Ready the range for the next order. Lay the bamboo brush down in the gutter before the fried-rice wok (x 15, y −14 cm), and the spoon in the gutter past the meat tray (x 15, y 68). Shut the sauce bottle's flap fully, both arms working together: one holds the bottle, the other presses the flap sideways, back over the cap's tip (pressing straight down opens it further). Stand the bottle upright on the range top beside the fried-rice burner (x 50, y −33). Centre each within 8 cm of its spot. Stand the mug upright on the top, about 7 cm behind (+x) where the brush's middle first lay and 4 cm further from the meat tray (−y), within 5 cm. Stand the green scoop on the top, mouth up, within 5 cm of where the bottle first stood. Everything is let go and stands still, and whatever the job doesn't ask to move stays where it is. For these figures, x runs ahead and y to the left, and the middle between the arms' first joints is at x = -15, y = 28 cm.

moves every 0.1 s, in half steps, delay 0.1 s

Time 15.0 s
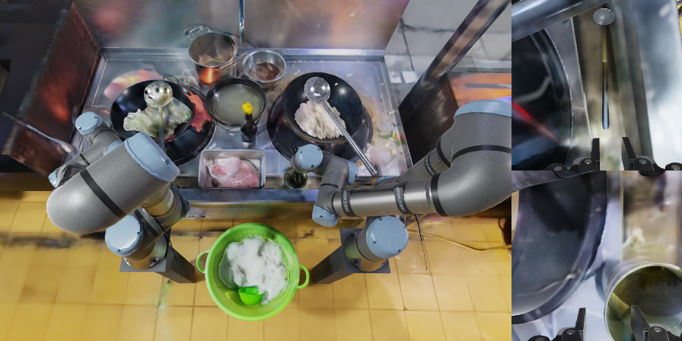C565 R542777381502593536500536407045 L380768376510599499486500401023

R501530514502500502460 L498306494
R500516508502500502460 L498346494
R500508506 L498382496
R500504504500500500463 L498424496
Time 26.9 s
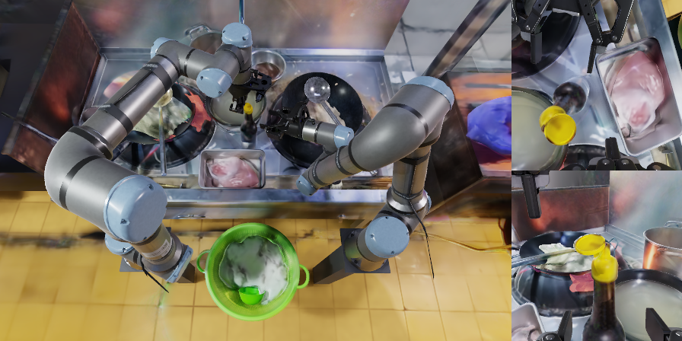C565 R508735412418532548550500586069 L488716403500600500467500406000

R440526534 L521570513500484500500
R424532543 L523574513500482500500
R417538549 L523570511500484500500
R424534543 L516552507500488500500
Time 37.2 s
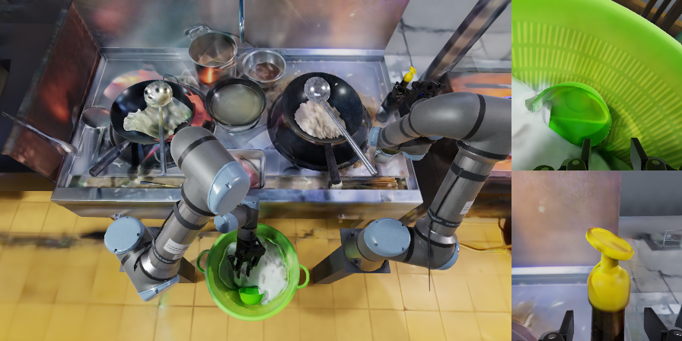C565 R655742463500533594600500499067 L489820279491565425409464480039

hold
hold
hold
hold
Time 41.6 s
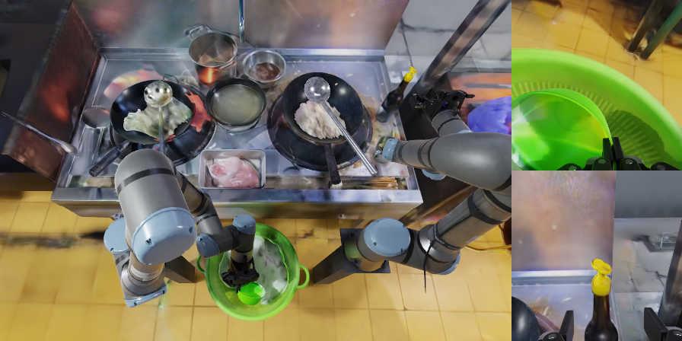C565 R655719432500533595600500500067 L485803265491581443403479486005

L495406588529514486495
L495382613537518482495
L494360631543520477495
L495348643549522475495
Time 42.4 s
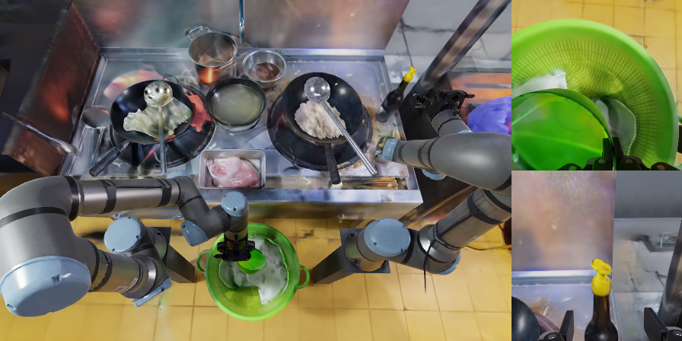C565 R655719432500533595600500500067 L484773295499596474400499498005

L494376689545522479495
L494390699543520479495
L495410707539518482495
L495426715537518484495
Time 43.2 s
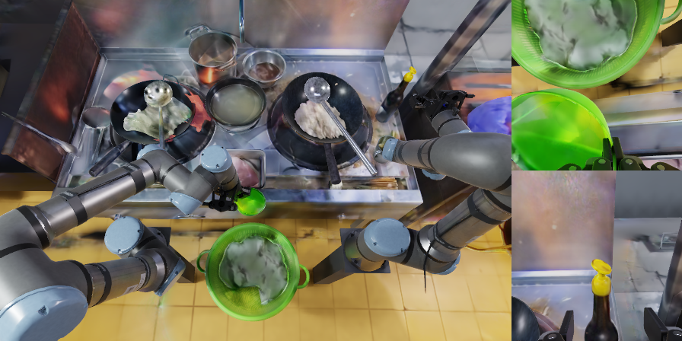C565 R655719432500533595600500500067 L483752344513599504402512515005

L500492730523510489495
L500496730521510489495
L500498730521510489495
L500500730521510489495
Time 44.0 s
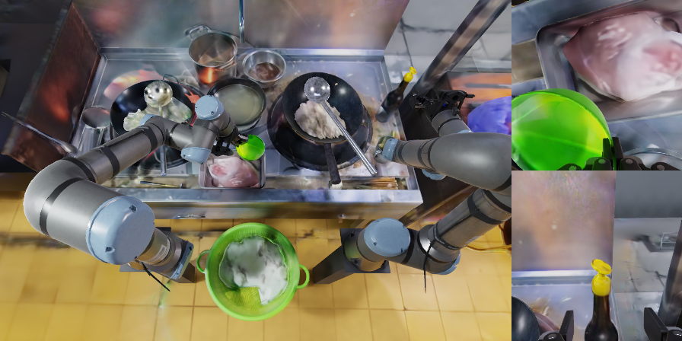C565 R655719432500533595600500500067 L484751398523595520405517526005

L498560668516508493495
L498590634514506493495
L500624590510504495495
L499648554506502498495
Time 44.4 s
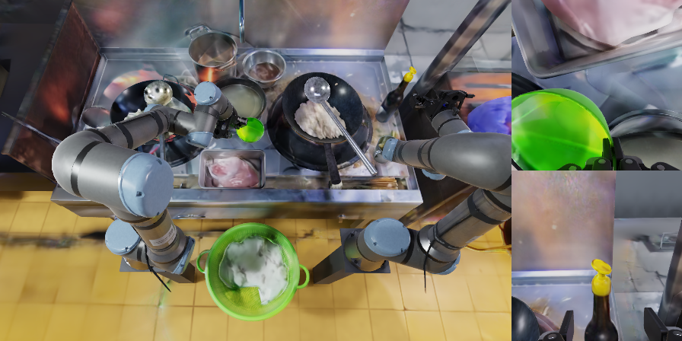C565 R655719432500533595600500499067 L484759418526593526406518530005

L500658528
L499664510
L500642502
L500618498
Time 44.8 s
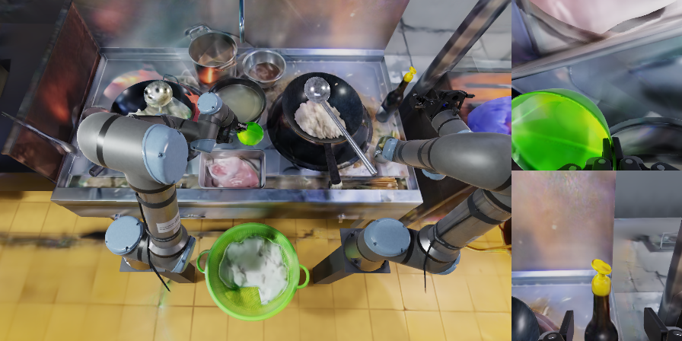C565 R655719432500533595600500499067 L484777421527592527407518531005

L500588498
L500566498
L500544498500500500525
L500528498500500500525
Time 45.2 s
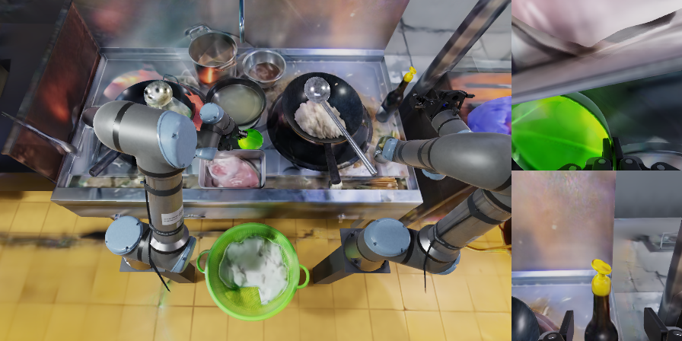C565 R655719432500533595600500499067 L484788421527592527407518531005

L500518498500500500525
L500510498500500500525
L500506500500500500514
L500504500
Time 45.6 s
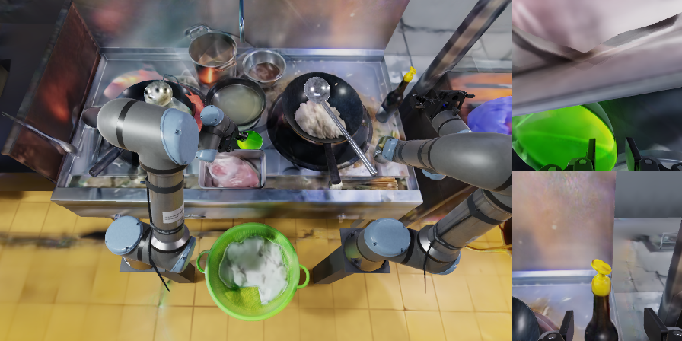C565 R655719432500533595600500499067 L484789421527592527407518531030

hold
hold
L496488496
L492474493
L483438483
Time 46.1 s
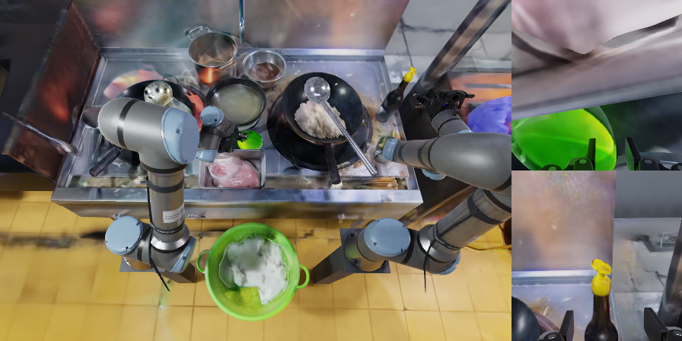C565 R655719432500533595600500499067 L484790421527592527407518531030

L473406478
L464368476500500500516
L459340478500500500516
L457332485500500500530
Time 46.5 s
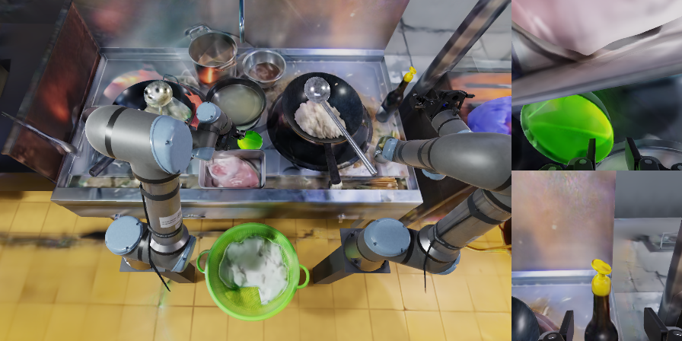C565 R655719432500533595600500499067 L481778418527592527407518531030

L459330488500500500530
L466358494500500500523
L474386498500500500519
L482424499500500498508
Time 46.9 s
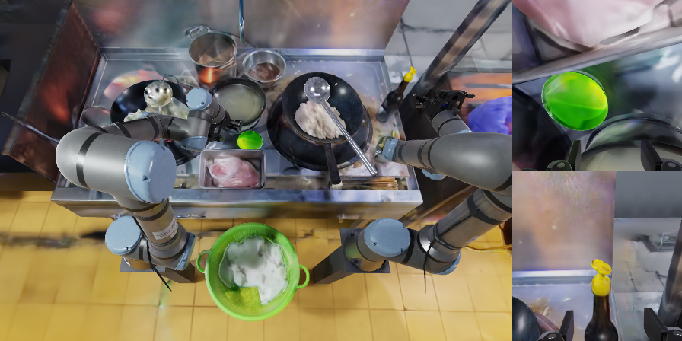C565 R655719432500533595600500499067 L476759417527593527407518530060

L490454501500500498505
L494474500
L496484502
L498490502
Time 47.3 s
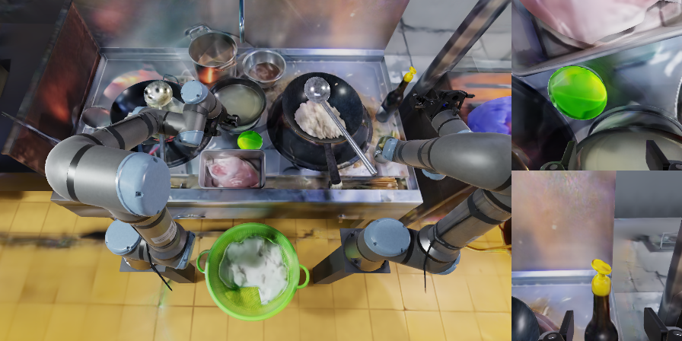C565 R655719432500533595600500499067 L475754417527593526407519530065

L498492502
L498494502
hold
hold
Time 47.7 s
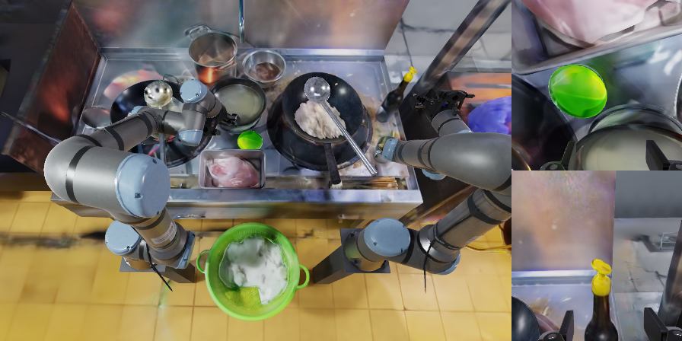C565 R655719432500533595600500499067 L475753417528592527407519530065

hold
hold
hold
hold
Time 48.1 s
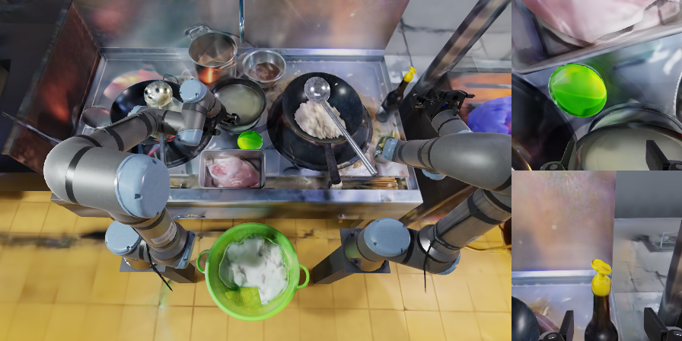C565 R655719432500533595600500499067 L475753417528592527407519530065

hold
hold
hold
hold
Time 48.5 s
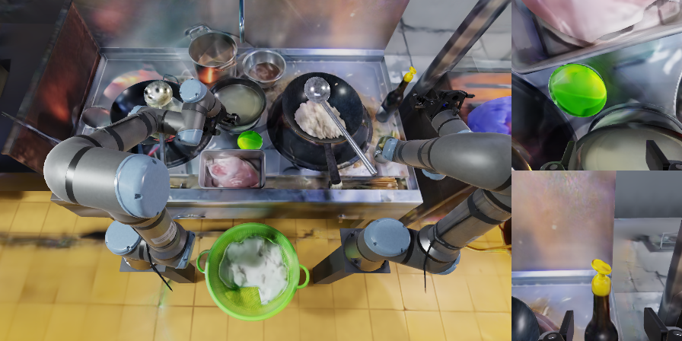C565 R655719432500533595600500499067 L475753417528592527407519530065

hold
hold
hold
hold
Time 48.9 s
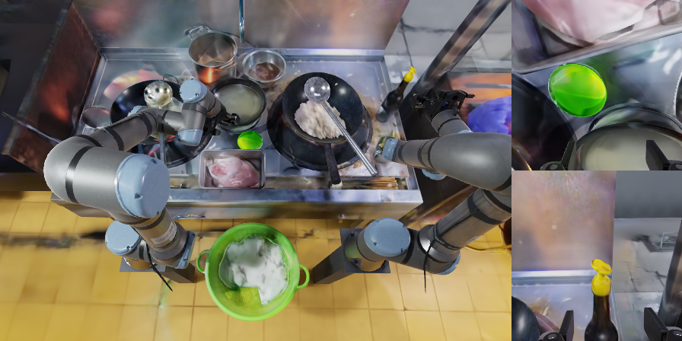C565 R655719432500533595600500499067 L475753417528592527407519530065

done
